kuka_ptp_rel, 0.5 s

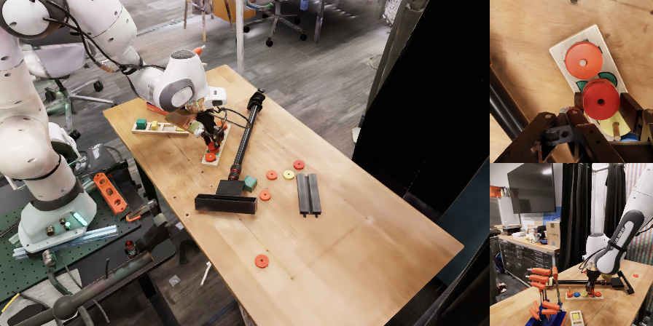R joints -13 8 7 -147 -19 162 -5, 482 -45 44, 12 -11 -99, -27 95 -14, 35. Camera 82 -814 862, 39 56 -73, 82 -57 0

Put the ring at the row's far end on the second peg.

PTP_REL {A1 0.06, A2 3.34, A3 0.86, A4 7.31, A5 3.35, A6 -12.23, A7 -3.09}
GRIP(0.0)
